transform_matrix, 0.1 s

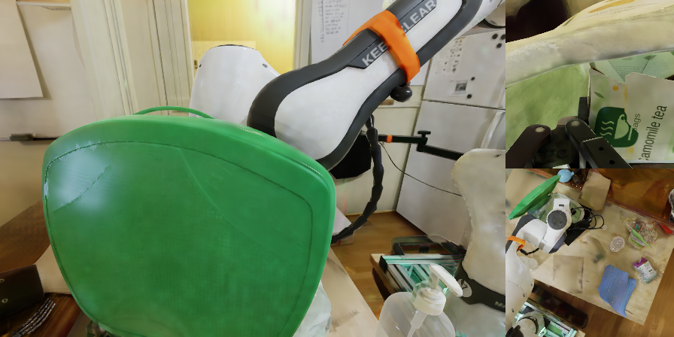R 585 99 161, 20 16 -97, -94 32 -14, 60. Camera 492 387 465, 0 -94 -35, -100 0 -1
matrix: -0.287 -0.936 0.202 0.585 -0.934 0.320 0.157 0.099 -0.212 -0.144 -0.967 0.161; gripper: 0.060

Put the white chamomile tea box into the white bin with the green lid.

matrix: -0.286 -0.937 0.202 0.585 -0.934 0.319 0.157 0.099 -0.212 -0.144 -0.967 0.161; gripper: 0.062
